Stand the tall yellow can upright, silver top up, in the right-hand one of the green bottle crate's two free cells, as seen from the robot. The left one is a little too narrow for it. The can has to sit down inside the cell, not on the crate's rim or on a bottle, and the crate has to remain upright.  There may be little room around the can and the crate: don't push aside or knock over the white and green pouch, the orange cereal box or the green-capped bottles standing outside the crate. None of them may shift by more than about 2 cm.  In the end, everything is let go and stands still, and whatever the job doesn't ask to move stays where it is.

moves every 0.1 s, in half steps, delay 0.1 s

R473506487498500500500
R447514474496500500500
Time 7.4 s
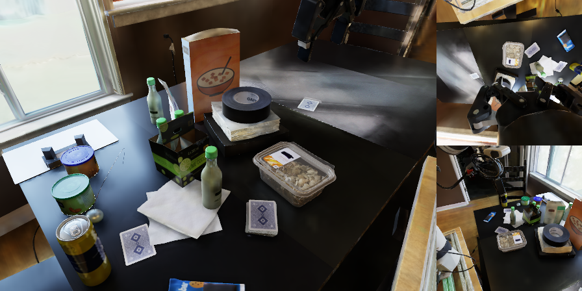C536 R541547374497597522422512438088e638455291

R443514475
R422516470494500500500
R410516468492500500500
R398518463492502502500
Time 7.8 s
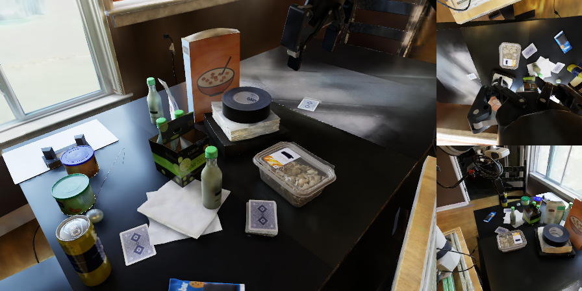C536 R535550370498598521423512437088e634453294

R413516470492502502500
R410520468492502502500
R408520468492502502500
R400522463492502502500
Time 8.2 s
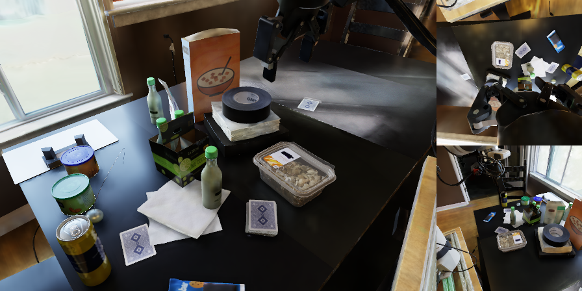C536 R524553365499598519423511437088e626449300

R414518468494502502500
R410520466492502502500
R406522466492502502500
R400524463492502502500
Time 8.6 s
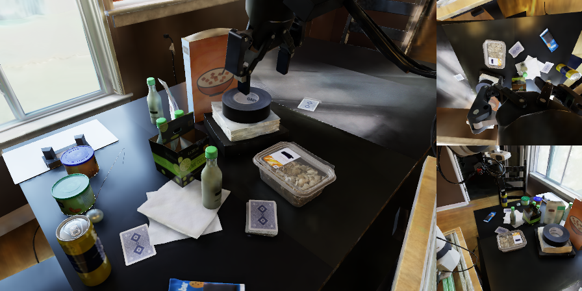C536 R514556360499599517424510436088e617447305

R414520468494502500500
R413522470494502500500
R409522472
R403524471496500500500
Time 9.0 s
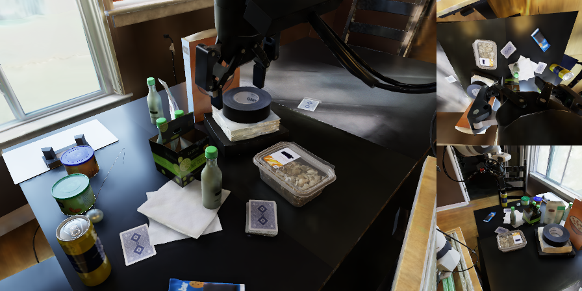C536 R503560355499599513423508436088e608446311

R417522476
R413524474496500502500
R409526474496502502500
R400528469496502502500
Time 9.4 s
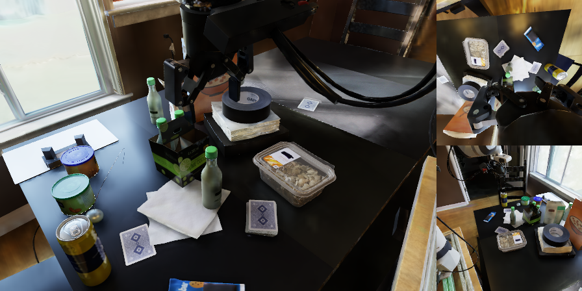C536 R492563350500599511424507436088e599447318

R415524474
R413526472496500500500
R411528472496500500500
R402530469494500500500
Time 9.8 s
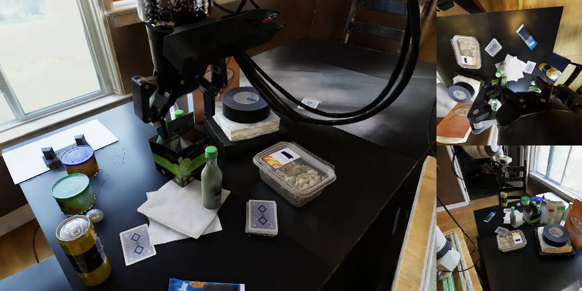C536 R481568345499600509424505435088e588450325

R419524474
R417526472
R415528472496502498500
R408530466
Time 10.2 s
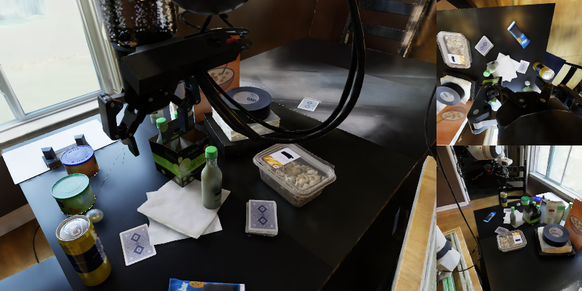C536 R471572341499600506424503435088e579453331

R425526474
R423528476496502496500
R421530476
R413534476498502496500
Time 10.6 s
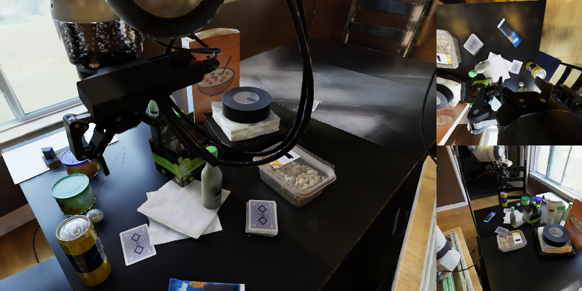C536 R459577335499600503425501434088e569460335

R427528481
R425534479498502496500
R421536480
R417538480498502498500
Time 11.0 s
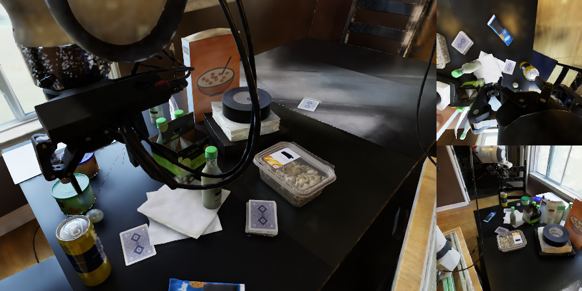C536 R451581330499600501425500434088e561466337

R427532483
R437536487
R448534492
R454530496
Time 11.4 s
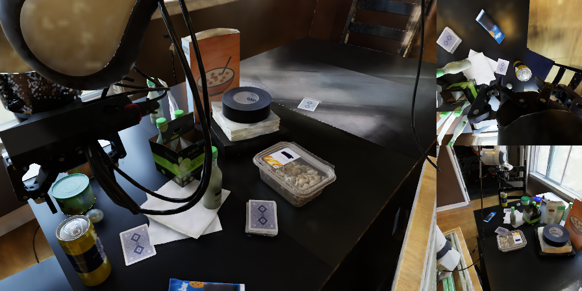C536 R441588326499600498425498434088e552475338

R460524498504502496500
R466518500504502498500
R470514501506502498500
R476512503506504498500
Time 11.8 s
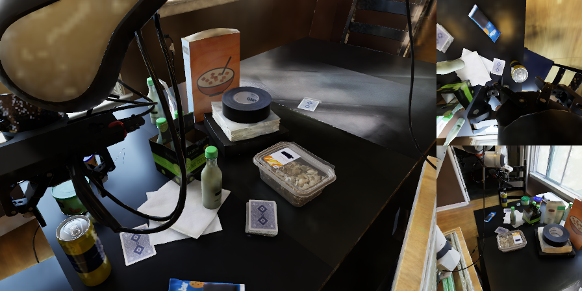C536 R437592324499600498425498434088e548480338

R478510503506504498500
R480508505506502498500
R480508505506502498500
R482504507506502498500
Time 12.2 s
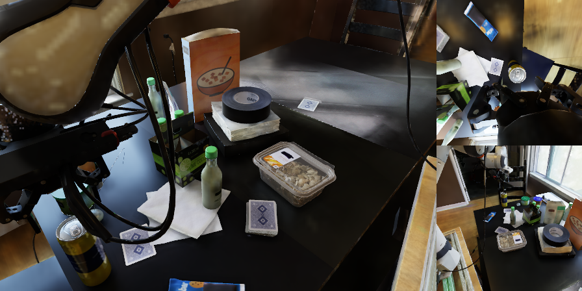C536 R435594323499600498425498434088e546482337

R486502507506502498500
R490498508506502498500
R492496510506502498500
R494494510506502498500
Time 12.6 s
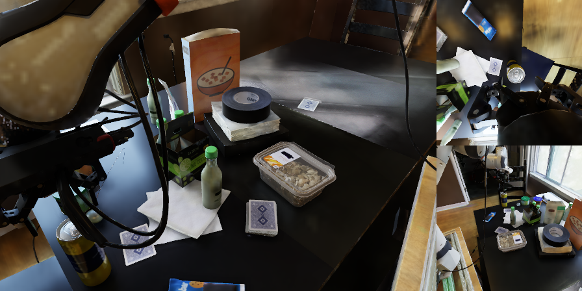C536 R433595323500600498425499434088e545484337

R494494508
R496498504
hold
hold
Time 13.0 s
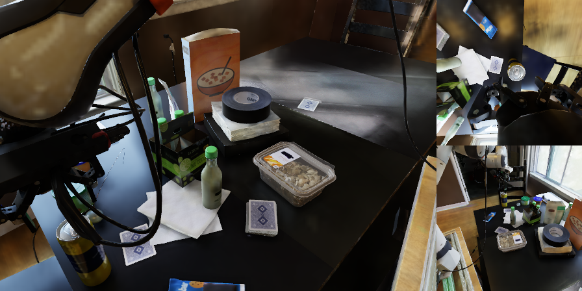C536 R433594324500600500424501435088e544484336

hold
hold
hold
hold
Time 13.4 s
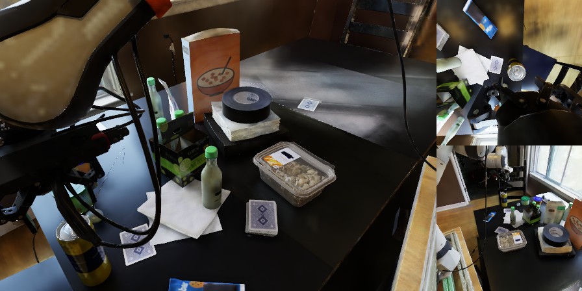C536 R433595324501600501424501435088e544485336

hold
R504518498
R504536496
R506548496
R504542496
R498538496
R494532496
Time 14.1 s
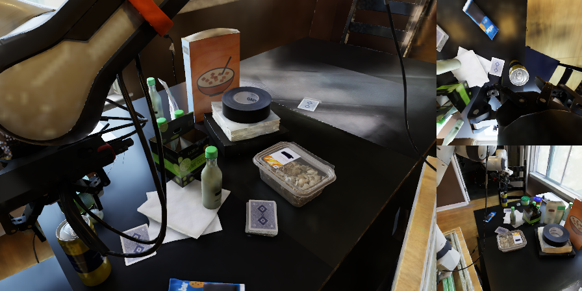C536 R434601324503600501424503435088e542487336

R494526496498500506500
R494524496498500506500
R494524496498500506500
R494524496500500506500
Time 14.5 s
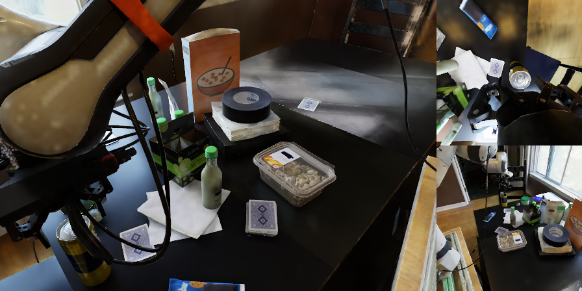C536 R434604324503600500424503435088e542489336

R494524496
R494520496
R494514496
R494508496498500506500
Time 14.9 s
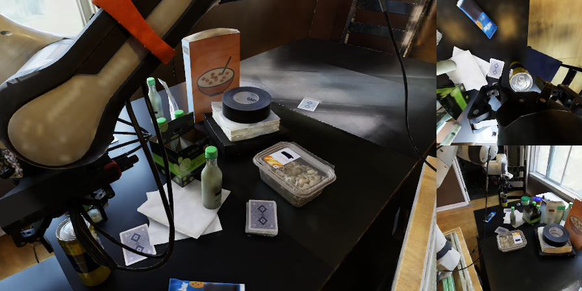C536 R435607324503600501424503435088e541490336

R492504496498500506460
R494502498498500506460
R498504498498500504460
R502504498500500502460
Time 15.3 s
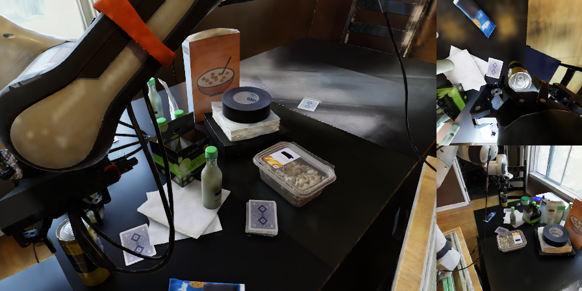C536 R433607324501600501424501435070e541490336

R504502498500500500460
R504500498500500500460
R504500498500500500460
R504500498500500500460
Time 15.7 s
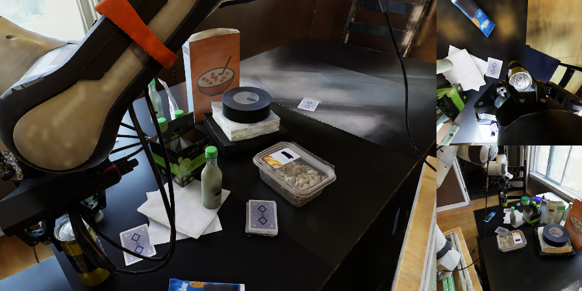C536 R433608324500600500424501435056e541490336

R504500498
R504500498
R504500498
R504500498
hold
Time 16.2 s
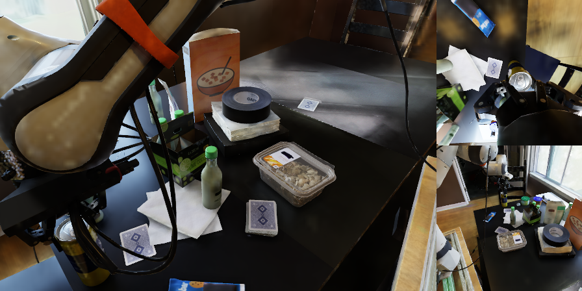C536 R433608324500600500424500435056e541490336

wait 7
R502484500
R502468500
R504438504
R504408510
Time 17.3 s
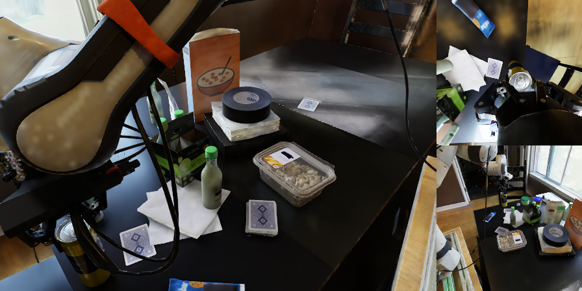C536 R434608323500600501424501434056e541489336

R511366524
R520336537498498500490
R520362533
R534366550496494498490
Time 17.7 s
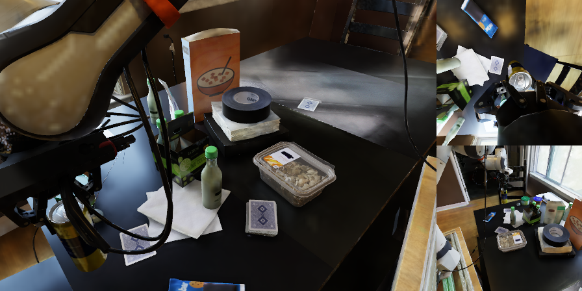C536 R434595326499600502424501435056e545483336

R545372564496494498490
R558376583496492496490
R565374599496492498490
R567390599496492498490
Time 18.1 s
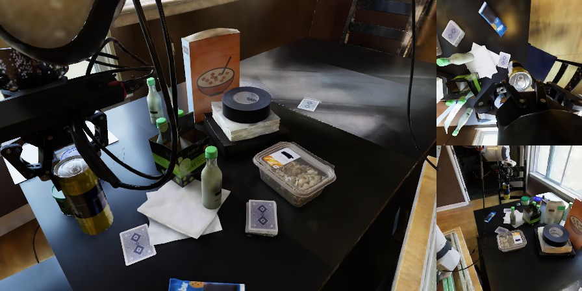C536 R439580335500600502425501434056e553474338

R564408589496492500490
R560422579496492500490
R544442550496492500490
R540448550496492500490
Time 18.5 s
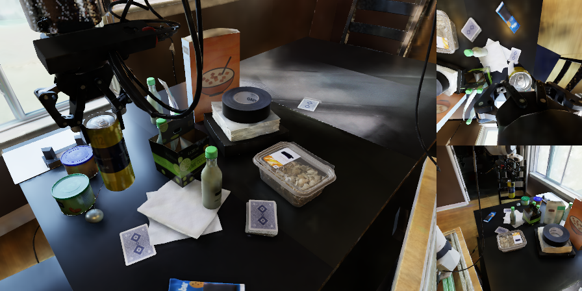C536 R448570350500600502426502433056e562466340

R541448554496492500490
R543446566496492500490
R535450556496492502490
R537450560496492502490
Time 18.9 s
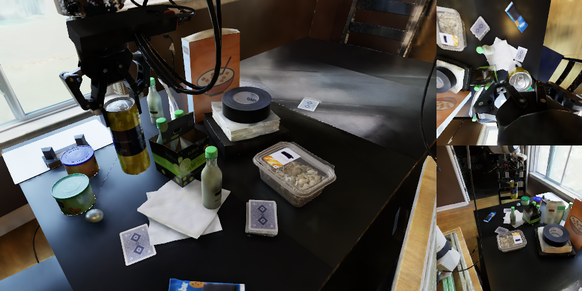C536 R454567360501600502427502432056e567463341

R539452564496492502490
R544454574496492502490
R533456561496494502490
R535460564496494502490
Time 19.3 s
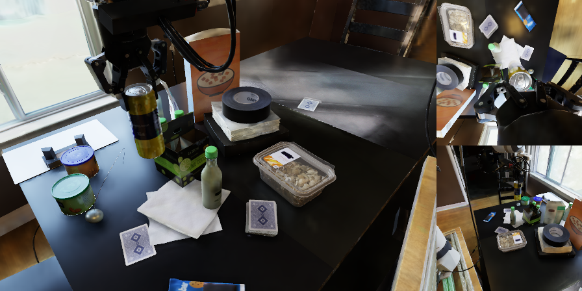C536 R460565368502600501428502431056e571461343

R537462566498492504490
R542464574498492504490
R531464561498492504490
R529466565498492506490
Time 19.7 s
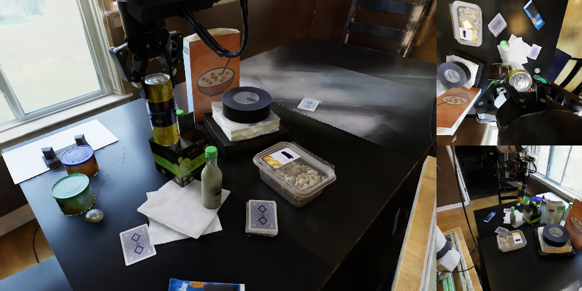C536 R467565378503600501428503430056e574459344

R529468567498492506490
R529470573498492506490
R521470563498492506490
R517472557498494508490
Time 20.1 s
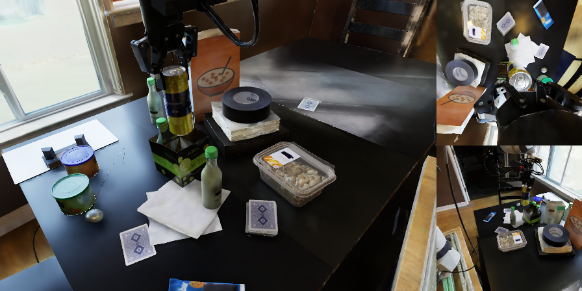C536 R473565388504600501429503429056e576458345

R510474548498494508490
R508476542498494508490
R506474538498494508490
R502472534498494508490
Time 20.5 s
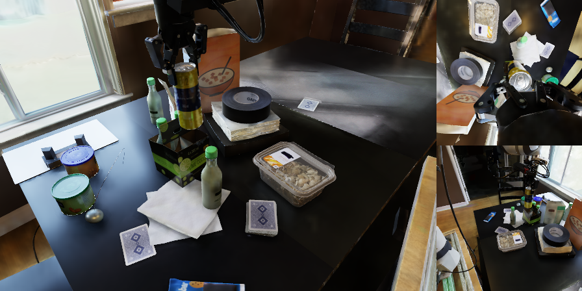C536 R477566395504600501430503429056e578458347

R497472530498494508490
R495470528500494510490
R493472526500496510490
R495472526500496508490
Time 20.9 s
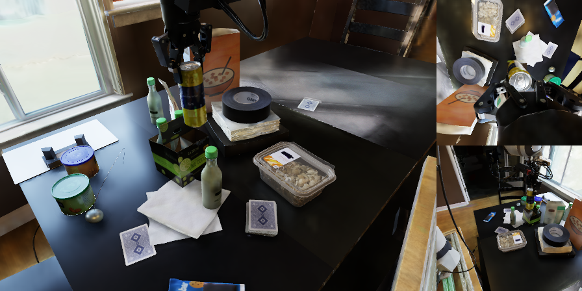C536 R480567398504600501430503429056e578458348

R495470526498496508490
R493470522498494508490
R489468519498494508490
R487468513500494508490
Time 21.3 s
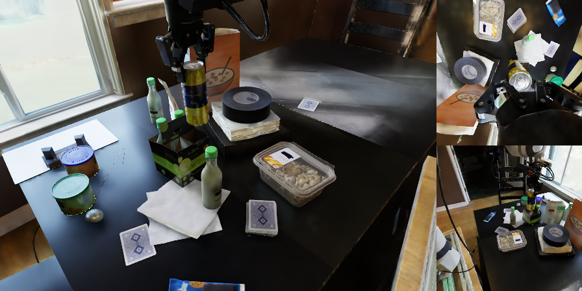C536 R481567400504600500430503429056e579458348

R484468511500494508490
R484468509500494508490
R484468509500496508490
R486470509500496506490
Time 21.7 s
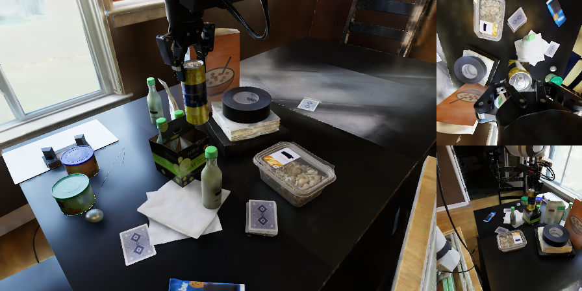C536 R480566401502600501431502428056e579458348

R490478508
R492488506
R494496502
R494502498
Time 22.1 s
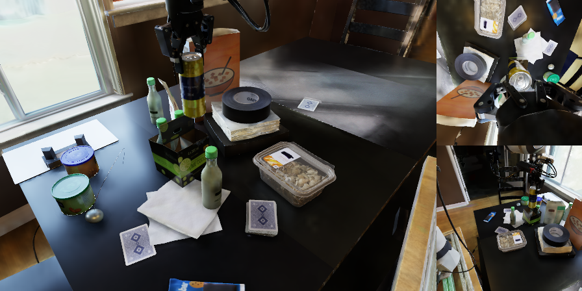C536 R480563402500600501431501427056e580457347

R496504498
R496506498
R498506500
R498506500
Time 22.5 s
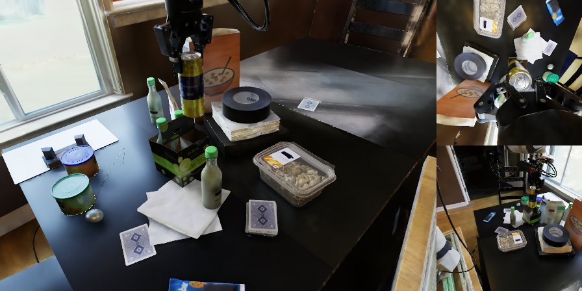C536 R479562401500600501432501427056e580457347

R498504502
hold
hold
hold
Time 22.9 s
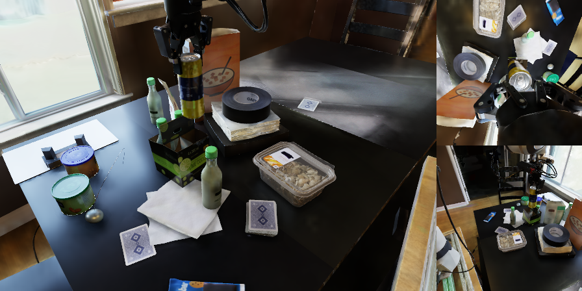C536 R479563402500600501432500427056e580458348

hold
hold
hold
hold
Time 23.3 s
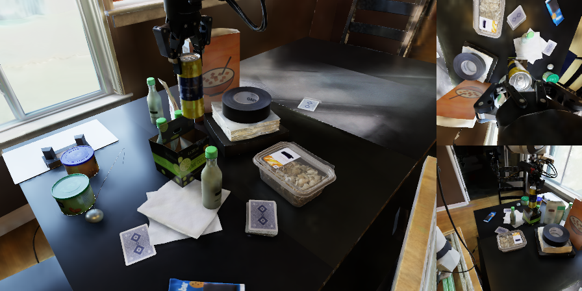C536 R479563402500600500432500427056e579458348

hold
R502522502
R500540504
R500554506
R498558508
R497552512
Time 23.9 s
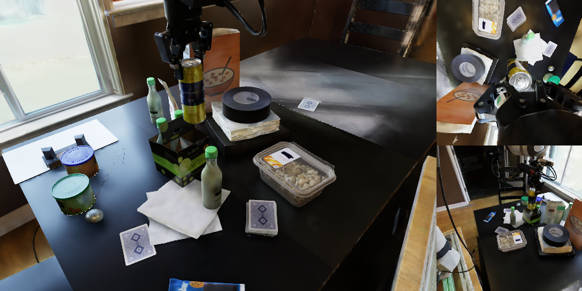C536 R479568401502600498432500427056e578459349

R497538514504500504490
R499530514506500504490
R499524514508500504490
R501524512508500504490
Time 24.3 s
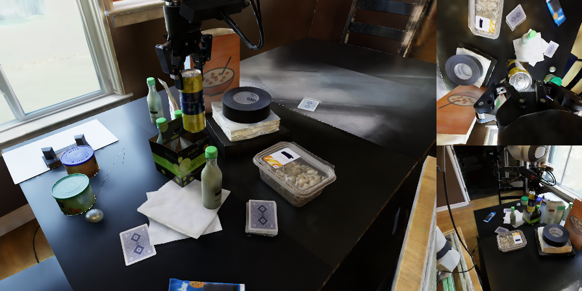C536 R479572401502600497431499427056e577461352

R500526510508500504490
R502528510508500502490
R502528510508500502490
R502522510508500502490
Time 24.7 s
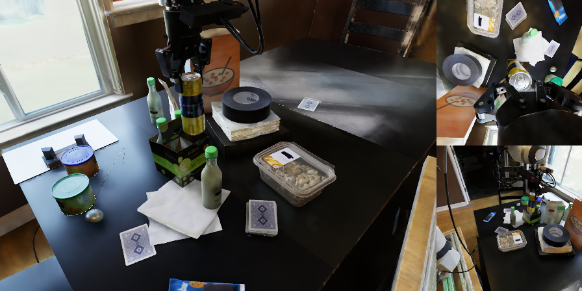C536 R478575402501600497432499427056e576461352

R502516510508500504490
R502512510508502504490
R502510508508502502490
R504510508508500502490
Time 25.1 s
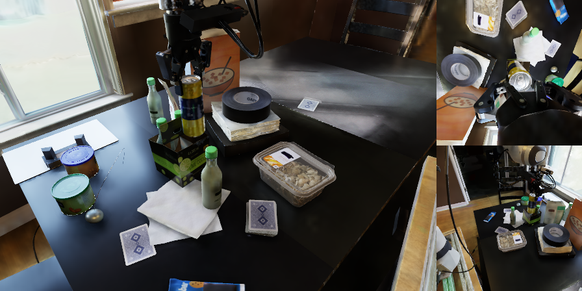C536 R478576402501600497432498427056e575462353

R504510508508500502490
R504508506506500502490
R504504502
hold
